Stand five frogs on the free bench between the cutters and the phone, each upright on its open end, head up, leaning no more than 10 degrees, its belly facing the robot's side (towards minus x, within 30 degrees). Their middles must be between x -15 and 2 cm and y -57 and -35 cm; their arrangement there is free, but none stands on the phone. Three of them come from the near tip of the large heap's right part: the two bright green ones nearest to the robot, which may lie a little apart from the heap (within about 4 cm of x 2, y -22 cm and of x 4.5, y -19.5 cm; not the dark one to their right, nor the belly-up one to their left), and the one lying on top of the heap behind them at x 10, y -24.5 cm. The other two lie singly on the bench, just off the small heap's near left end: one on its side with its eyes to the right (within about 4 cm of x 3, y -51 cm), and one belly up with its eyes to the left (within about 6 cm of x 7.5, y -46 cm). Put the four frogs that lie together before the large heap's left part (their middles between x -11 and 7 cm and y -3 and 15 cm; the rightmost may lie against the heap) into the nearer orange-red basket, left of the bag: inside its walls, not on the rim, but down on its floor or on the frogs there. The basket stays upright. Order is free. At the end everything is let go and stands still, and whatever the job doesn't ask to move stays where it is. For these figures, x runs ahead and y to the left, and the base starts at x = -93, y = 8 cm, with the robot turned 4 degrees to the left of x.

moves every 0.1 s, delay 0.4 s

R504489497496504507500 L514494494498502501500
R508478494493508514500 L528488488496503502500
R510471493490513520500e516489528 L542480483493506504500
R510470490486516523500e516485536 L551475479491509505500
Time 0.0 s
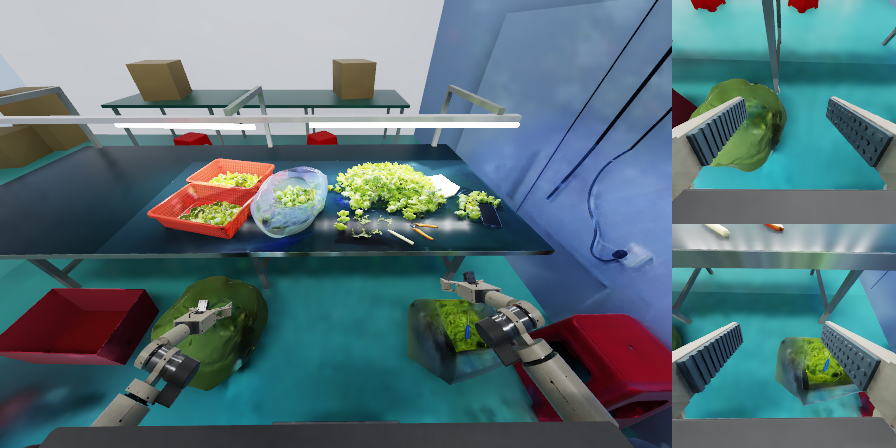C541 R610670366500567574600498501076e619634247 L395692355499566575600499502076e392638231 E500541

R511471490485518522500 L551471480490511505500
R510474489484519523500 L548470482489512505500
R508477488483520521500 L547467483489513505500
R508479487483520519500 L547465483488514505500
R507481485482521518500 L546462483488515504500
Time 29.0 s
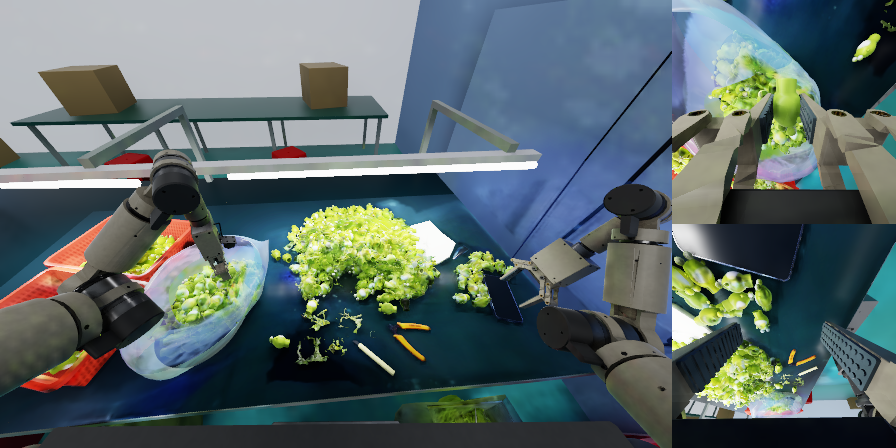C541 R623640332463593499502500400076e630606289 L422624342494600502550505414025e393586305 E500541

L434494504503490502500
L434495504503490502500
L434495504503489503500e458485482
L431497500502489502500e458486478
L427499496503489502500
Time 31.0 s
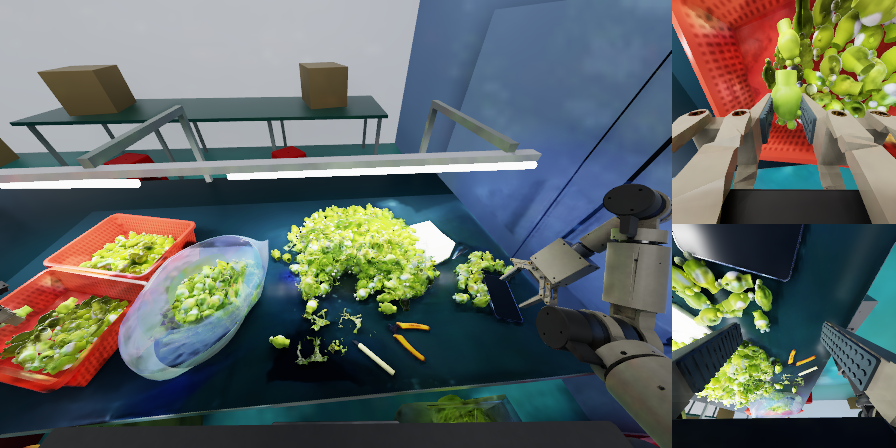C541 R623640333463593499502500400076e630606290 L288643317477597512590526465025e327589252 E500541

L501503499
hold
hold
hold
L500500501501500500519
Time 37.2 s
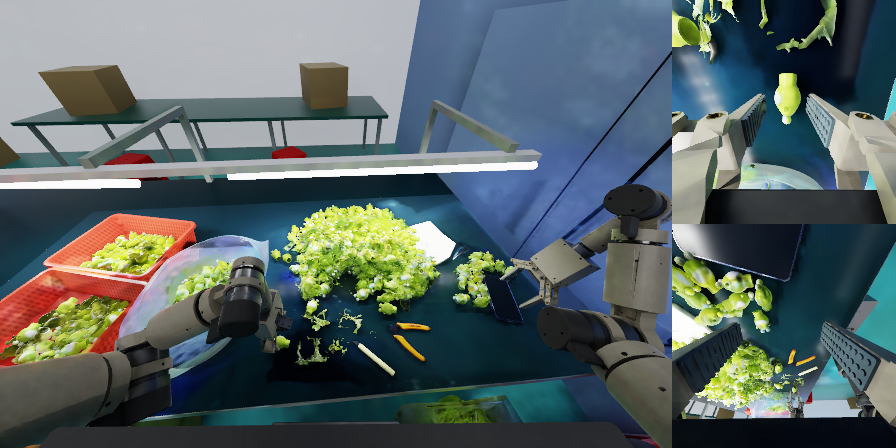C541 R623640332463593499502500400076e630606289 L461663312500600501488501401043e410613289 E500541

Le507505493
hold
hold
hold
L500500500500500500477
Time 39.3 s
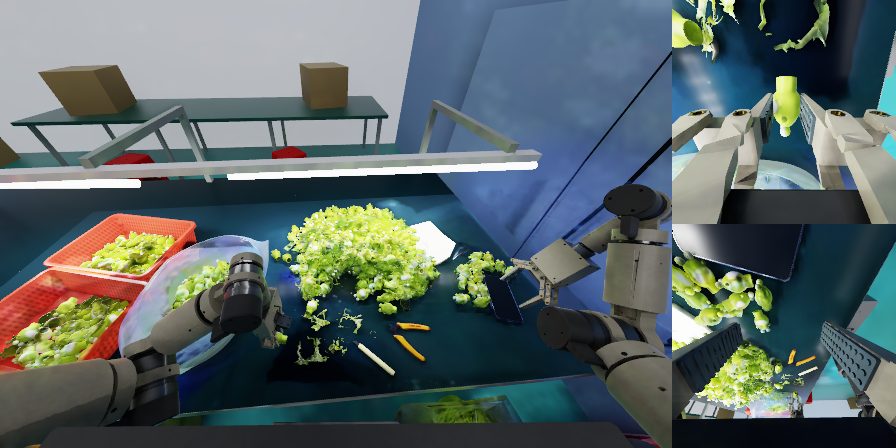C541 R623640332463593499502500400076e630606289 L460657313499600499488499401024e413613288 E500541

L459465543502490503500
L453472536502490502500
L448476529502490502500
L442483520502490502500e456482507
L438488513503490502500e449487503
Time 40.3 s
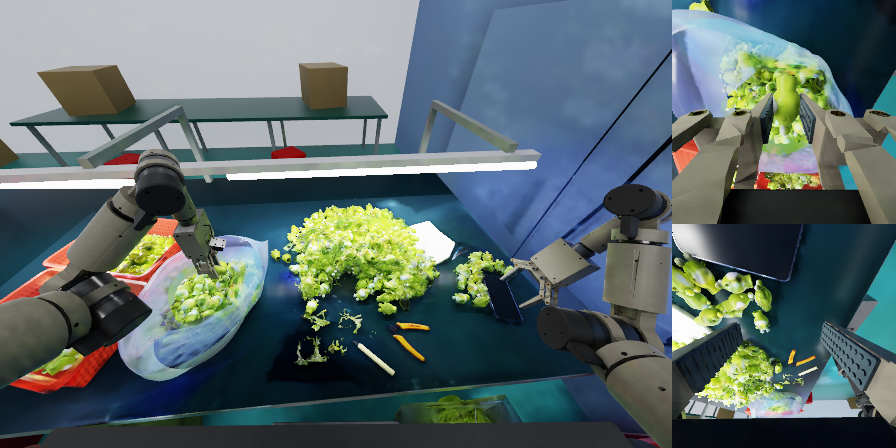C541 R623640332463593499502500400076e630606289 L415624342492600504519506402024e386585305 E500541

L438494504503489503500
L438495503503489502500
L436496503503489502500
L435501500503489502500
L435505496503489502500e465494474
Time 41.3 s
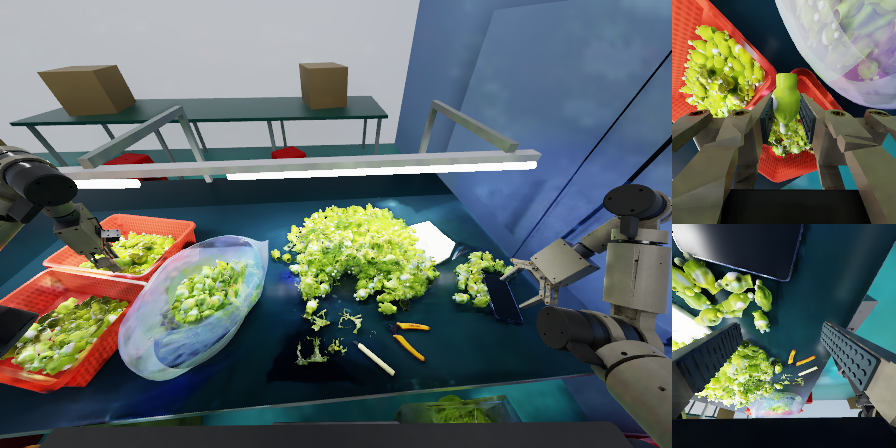C541 R623640332463593499502500400076e630606289 L347622345482598510556519419024e345579287 E500541

L452541480502494501500
L468541486500496501500
L483539491
L493530496
L498521498
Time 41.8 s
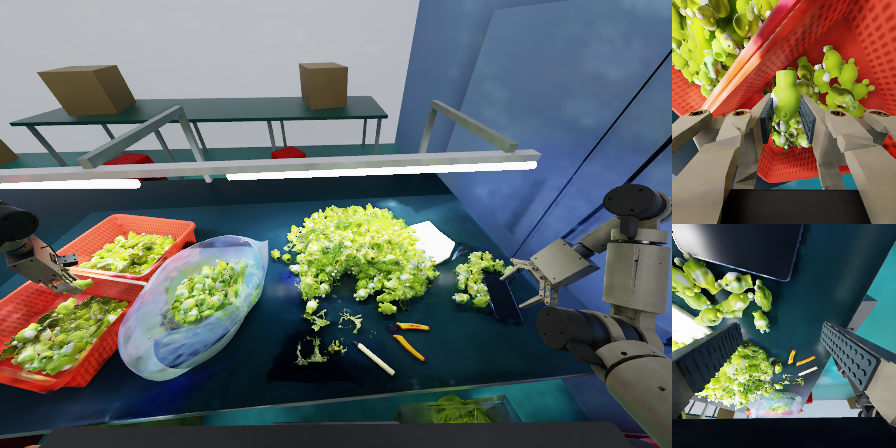C541 R623640332463593499502500400076e630606289 L317637336478597513566524429024e332585269 E500541

L500510499
L501503499
hold
hold
hold
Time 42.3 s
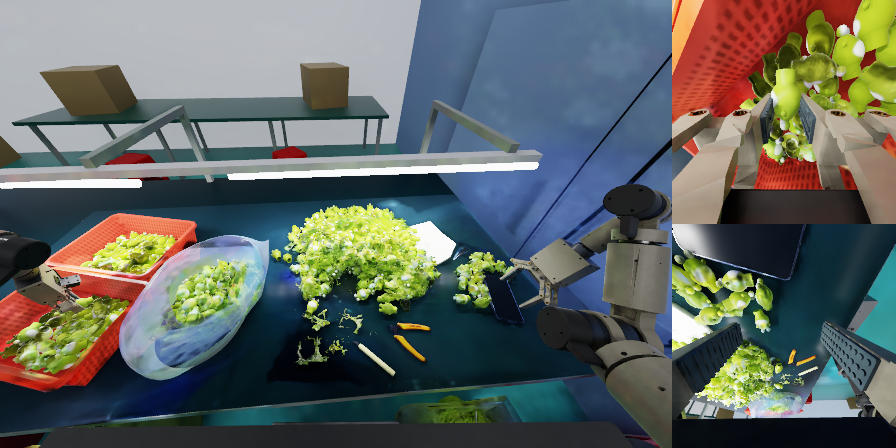C541 R623640332463593499502500400076e630606289 L310653333477597512568525431024e331591262 E500541

hold
L500500501501499500519
L500500501501500500519
L500500500500500500514
hold
hold
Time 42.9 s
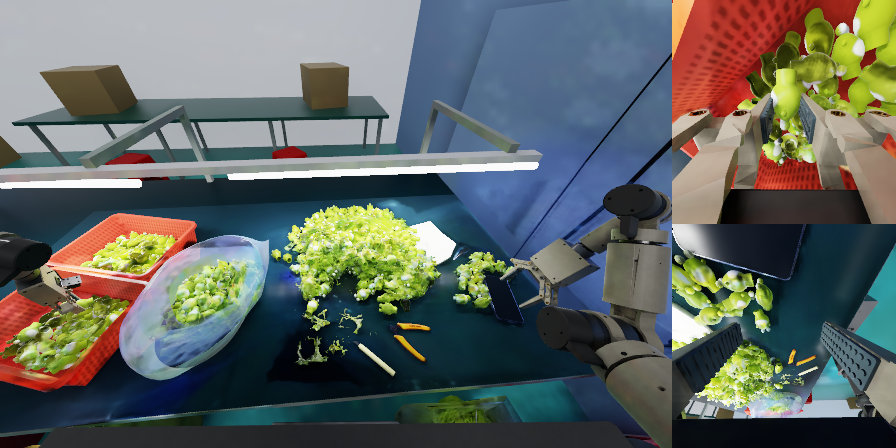C541 R623640332463593499502500400076e630606289 L310653333477597512568525431027e331592262 E500541

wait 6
L502480501
L505460502
L519453509
L533452514501499499500
L547458520502498497500
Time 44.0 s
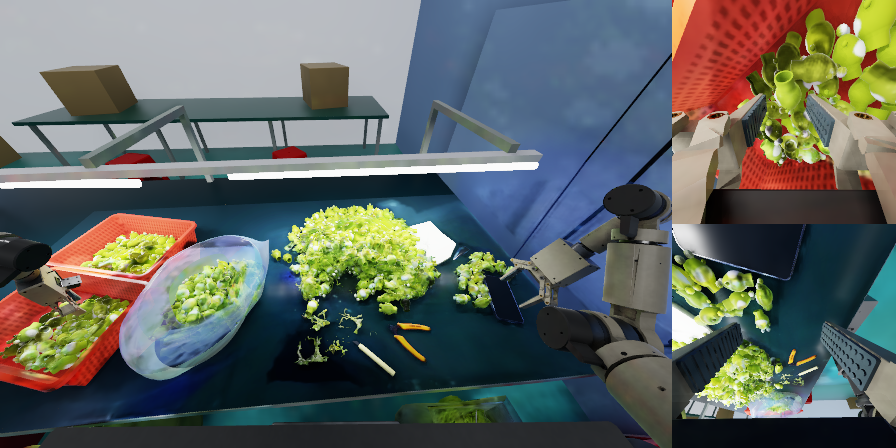C541 R623640332463593499502500400076e630606289 L310652333477597512568525431042e332591263 E500541

L555465523503497497500
L560471522503497496500
L563475520502497496500
L564483514502497496500
L564489509503497496500
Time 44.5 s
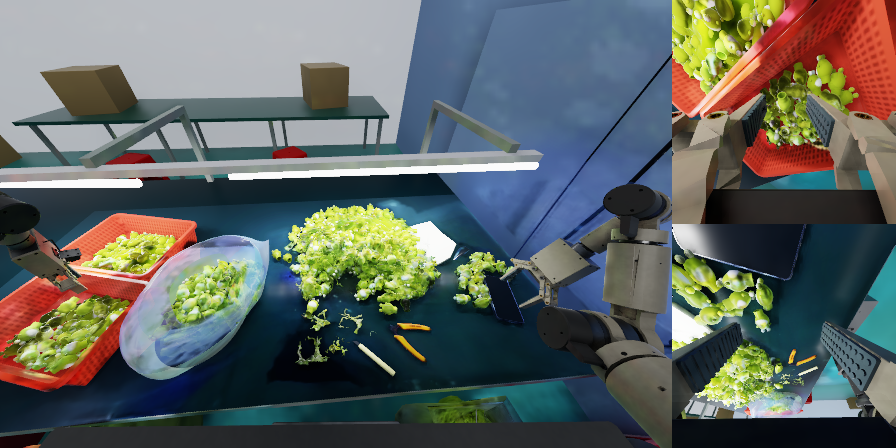C541 R623640332463593499502500400076e630606289 L327629339479597512571524434042e335583274 E500541

L566496503502497496500
L568501500502496495500
L569504498502496495500e528506516
L569505496502496495500e527503514
L568504496502496495500
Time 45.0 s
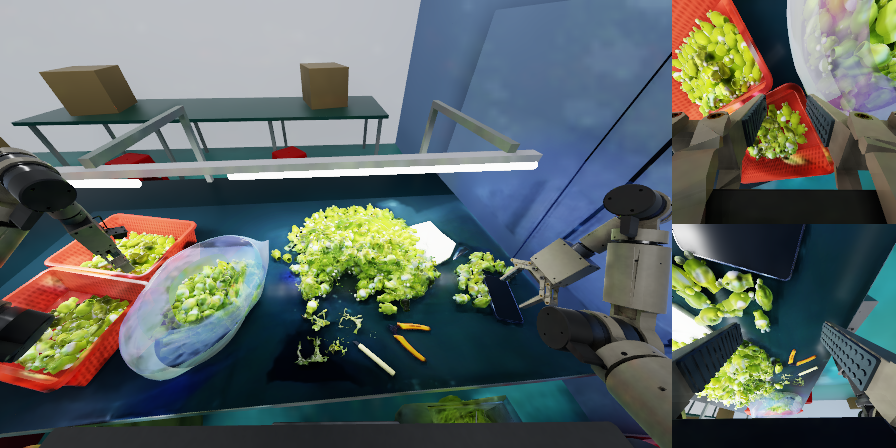C541 R623640332463593499502500400076e630606289 L360620346485598514578521440042e351583291 E500541

L569505496502496495500
L567505496502496495500
L564505495501496495500e532499510
L565508495501496495500e531497508
L566510496501496495500
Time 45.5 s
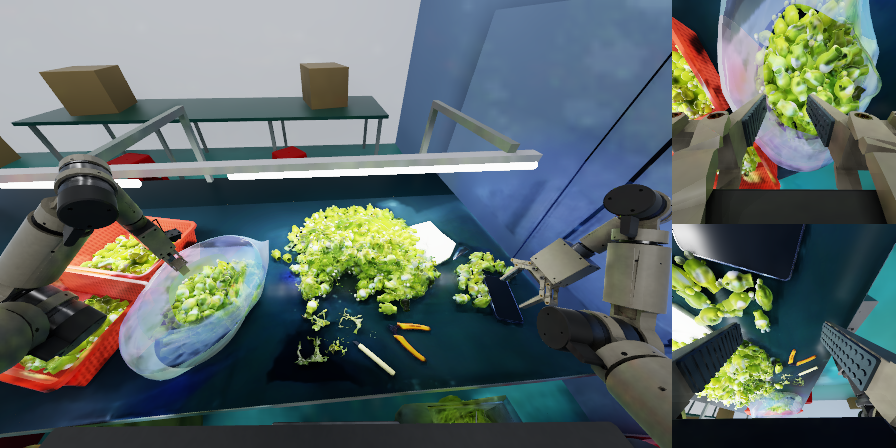C541 R623640332463593499502500400076e630606289 L398622344493598517585515449042e369587299 E500541

L566517494501496495500
L564522493501496496500
L561529493500497496500
L559535493500497496500
L555536492500497497500e541523483
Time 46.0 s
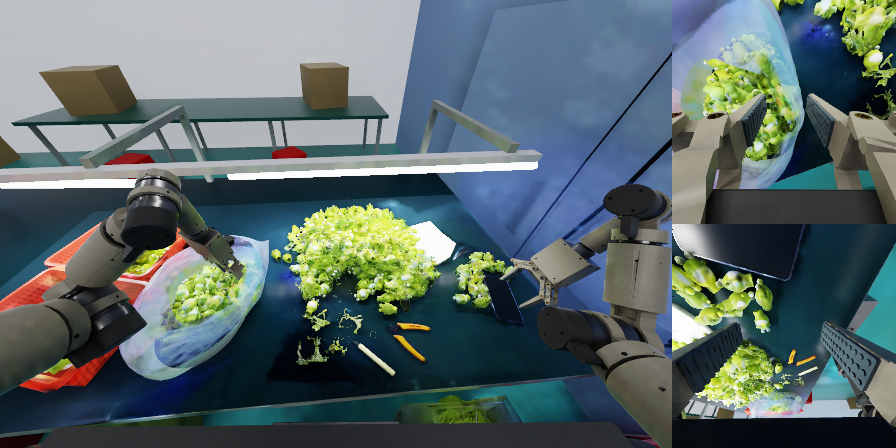C541 R623640332463593499502500400076e630606289 L433627342501598519590508457042e390590303 E500541

L552536492500498497500e541522480
L546532492
L539527494500499499500
L527518496
L516512497e517505490
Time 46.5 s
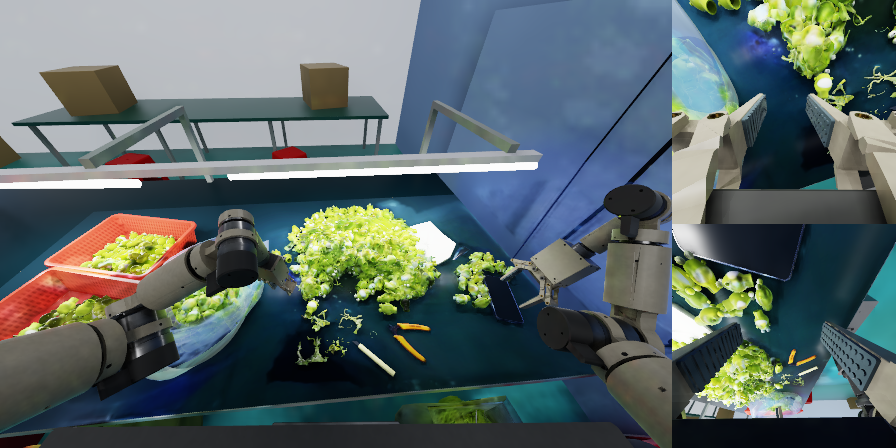C541 R623640332463593499502500400076e630606289 L465644339507598521593501463042e410598299 E500541

L508506498e511505492
L503502498
hold
hold
L501508502
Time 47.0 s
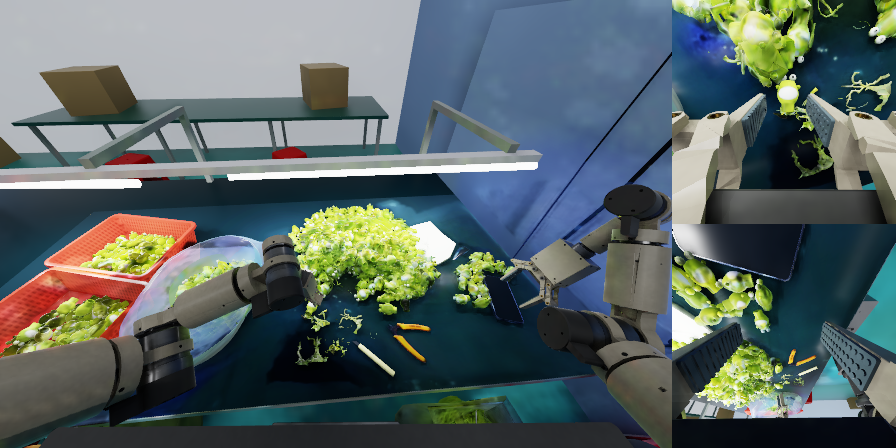C541 R623640332463593499502500400076e630606289 L481655337508597521594500465042e422602293 E500541

L502516504
L501519504
L501519504
L501517504e505508492
L501515503e506508491
L502511500
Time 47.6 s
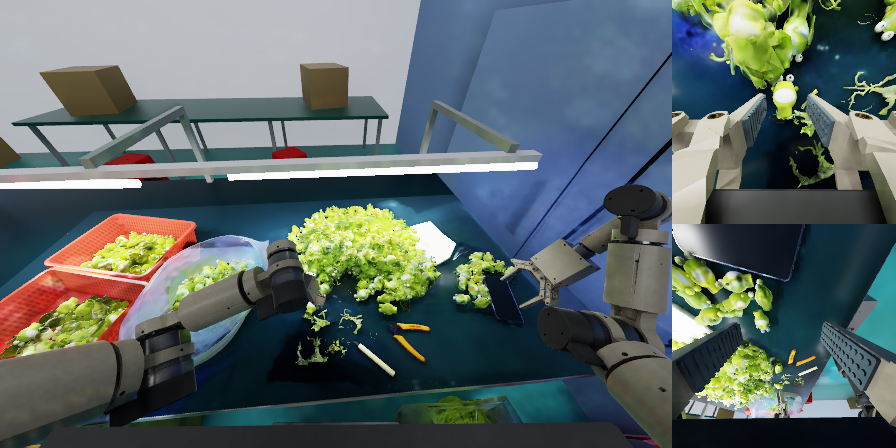C541 R623640332463593499502500400076e630606289 L482659338508597521594500465042e423604292 E500541

L500506501
L500503501
hold
hold
hold
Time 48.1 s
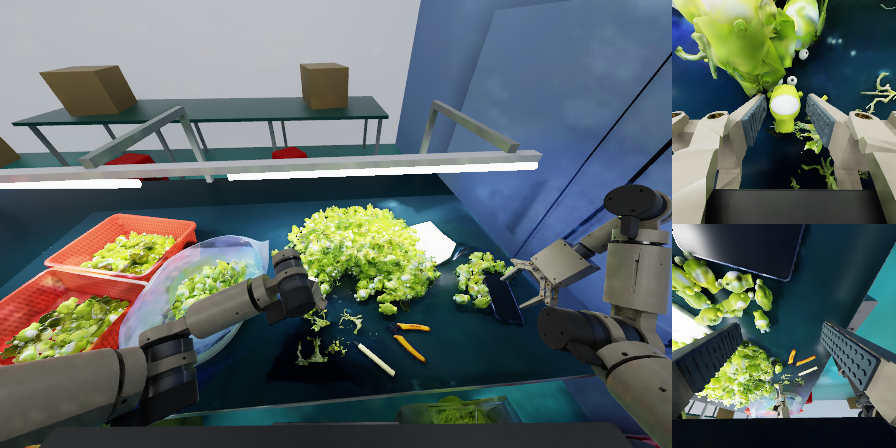C541 R623640332463593499502500400076e630606289 L482667339508597521594500465042e424607289 E500541

L500500500500501500477
L500500500500501500477
L499500500500500500484
L500499500500500500495
L500500500500500500495
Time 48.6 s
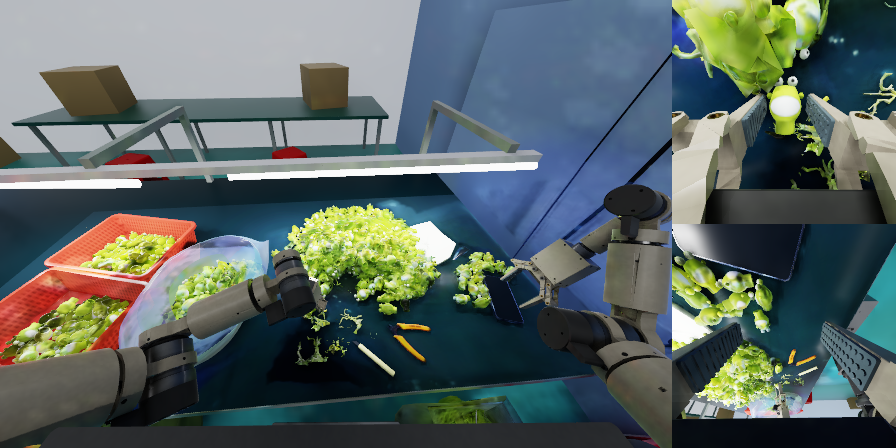C541 R623640332463593499502500400076e630606289 L482667339508597521593500464039e424607289 E500541

L500500500500500500495
L500500500500500500505
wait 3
L499481494
L498462488
L487450490500498500500
L474445493500496500500
L461452501500495500500
L451461507500494501500
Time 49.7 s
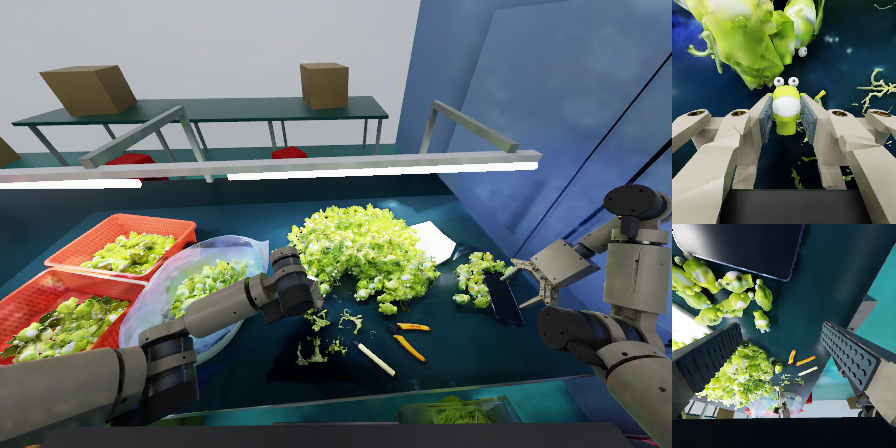C541 R623640332463593499502500400076e630606289 L481662337508598520593500464026e424606290 E500541

L445467511500493501500
L444471513499492500500
L439474513499492501500e460486517
L435475512500491501500e454485516
L433480511500490502500
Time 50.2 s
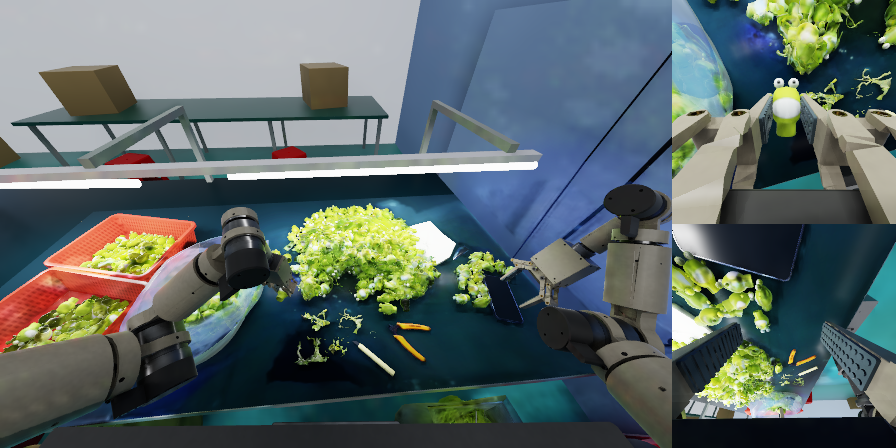C541 R623640332463593499502500400076e630606289 L462637336504598520596501472026e417601295 E500541

L435486508499490502500
L435491506500490502500
L435493505500490501500e448492499
L435494504500489501500e443488496
L433494505500489502500
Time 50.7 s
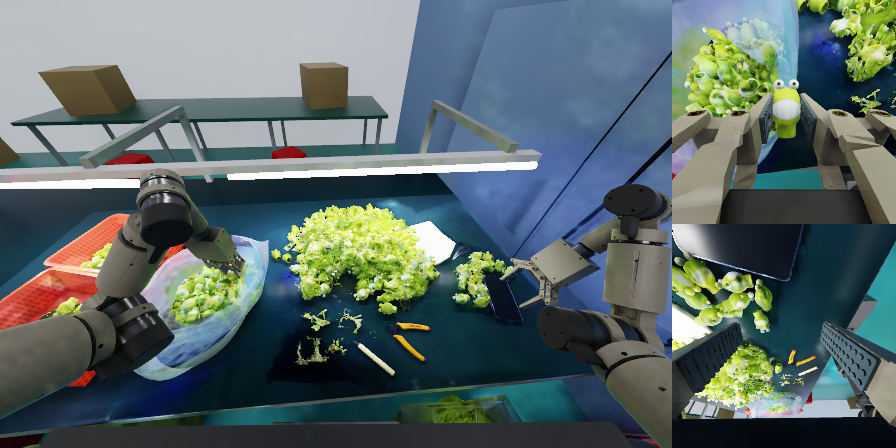C541 R623640332463593499502500400076e630606289 L427625342499598518599503489026e397596301 E500541

L434494505500489502500
L434494504500489502500
L431494504500489503500e451481484
L428494504500489503500e450477481
L429497497500489502500
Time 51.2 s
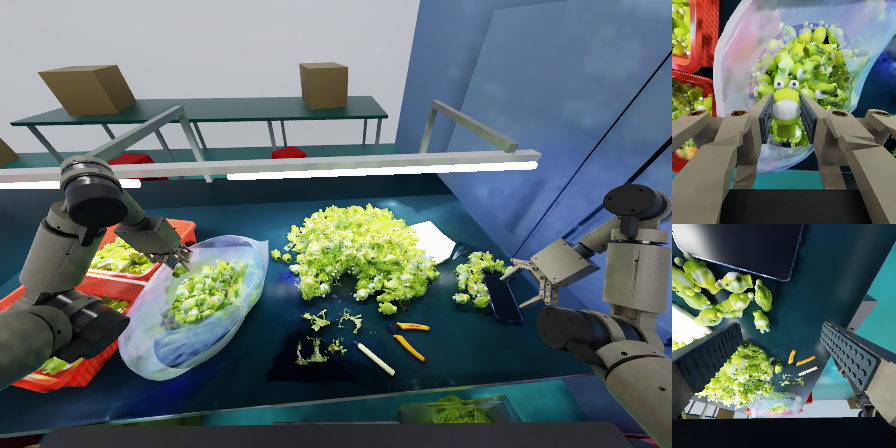C541 R623640332463593499502500400076e630606289 L392622345493598517599506508026e372591298 E500541

L434501491500489502500
L438508482500490502500
L441513474501491502500e465504463
L445518467501491502500e466508457
L449520461500491502500
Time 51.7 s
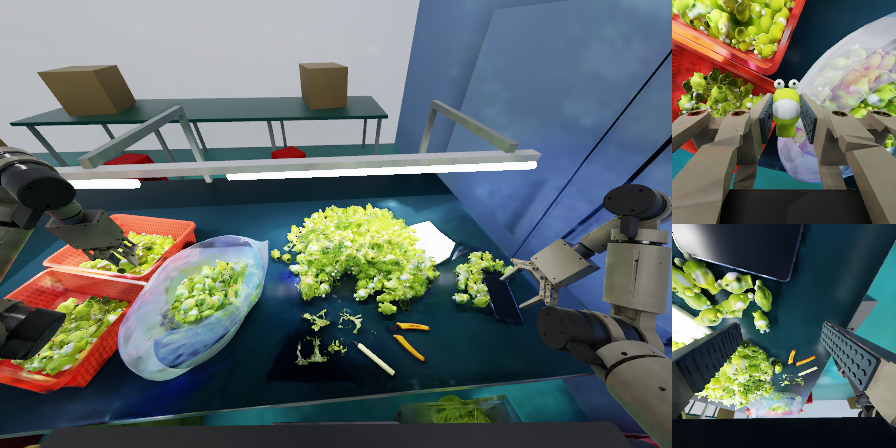C541 R623640332463593499502500400076e630606289 L355620345486598515595510528026e350585289 E500541

L449523457500492502500
L448525456500493502500
L452531459500493502500
L457536462500494502500
L472538474500497501500
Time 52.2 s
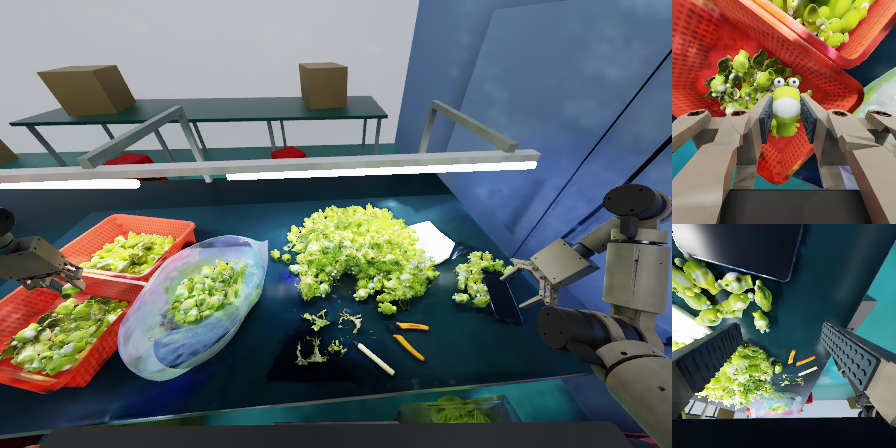C541 R623640332463593499502500400076e630606289 L323629327480597513588512546026e334590266 E500541

L486538485
L494530493
L499522497
L500511499
L500503500
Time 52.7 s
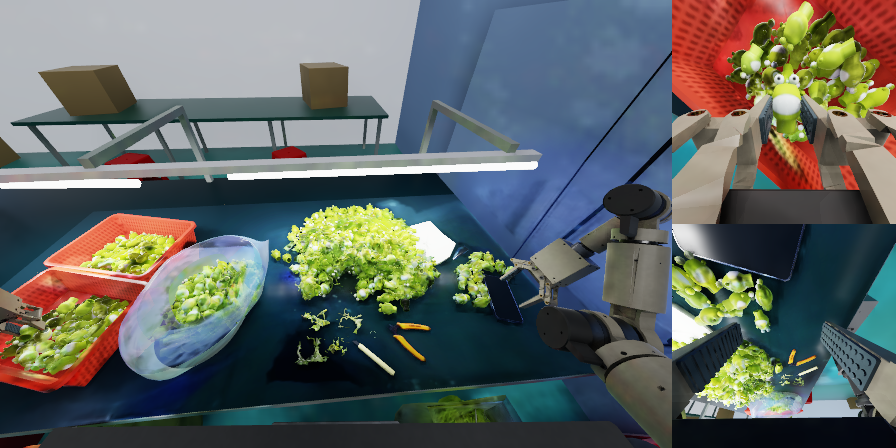C541 R623640333463593499502500400076e630606289 L305646312477596513584513552026e332600248 E500541

hold
hold
hold
L500500500500499500518
L500500500500499500518
